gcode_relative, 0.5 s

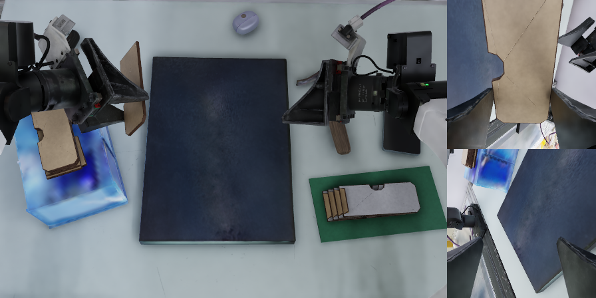R 363 -118 178, 21 90 -38, 46 -43 -78, 83. L 346 160 236, 47 -65 -60, 15 -61 78, 62. Camera -4 2 880, 39 1 -92, 2 -100 0

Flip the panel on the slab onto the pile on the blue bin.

T1 G91 G1 X-23.6 Y-33.9 Z-20.2 A-15.6 B-8.8 C12.1 S84.2
T2 G91 G1 X-5.5 Y54.2 Z-10.3 A19.6 B2.9 C3.7 S49.6
